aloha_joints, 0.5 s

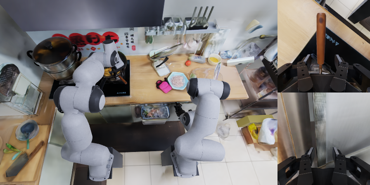R joints -11 51 -6 -146 153 100 -133, 436 -342 252, 87 20 -44, -45 1 -89, 39. L joints -11 23 0 -102 -7 118 91, 601 165 539, -14 -8 -99, -60 80 2, 51. Camera -85 6 1531, 47 0 -88, -3 -100 -2
[-0.198, 0.404, 0.006, -1.785, -0.124, 2.058, 1.582, 0.59, -0.190, 0.888, -0.096, -2.544, 2.672, 1.740, -2.318, 0.45]

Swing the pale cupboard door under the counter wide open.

[-0.197, 0.421, 0.001, -1.812, -0.138, 2.119, 1.604, 0.00, -0.210, 0.790, -0.104, -2.542, 2.525, 2.039, -2.251, 0.46]
